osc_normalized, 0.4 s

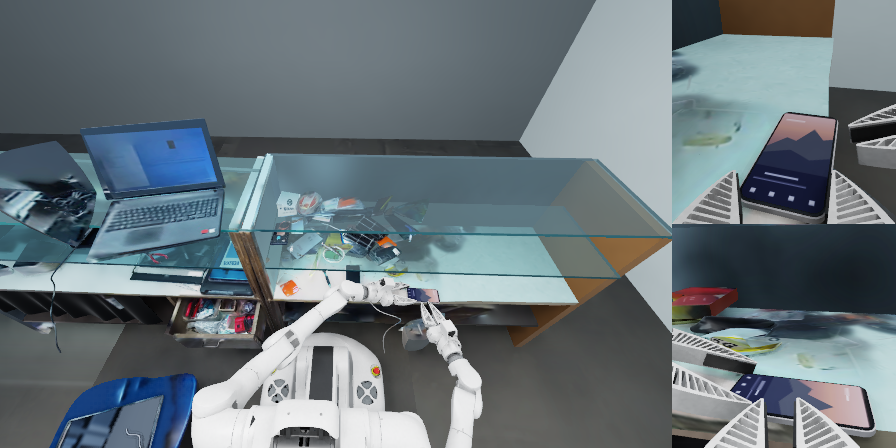R 491 -448 433, 95 18 -25, 18 -98 1, 20. L 555 -392 418, 20 -90 -40, -98 -22 0, 68. Camera -73 -58 1569, 68 1 -74, 1 -100 0

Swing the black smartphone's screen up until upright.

[0.032, -0.027, 0.014, 0.016, -0.214, 0.084, 0.50, 0.000, 0.000, 0.000, 0.000, 0.000, 0.000, -0.08]
